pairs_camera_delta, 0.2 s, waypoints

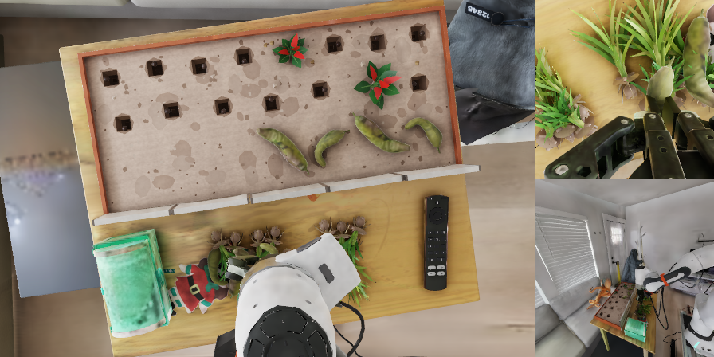R 9 126 715, -2 -3 100, -98 -20 -2, 11. Camera 777, 5 6 -100

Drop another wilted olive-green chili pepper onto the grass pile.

position x=-2 y=+5 z=+13 rotation rx=+2.2 ry=-1.4 rz=-1.0 grip=-10
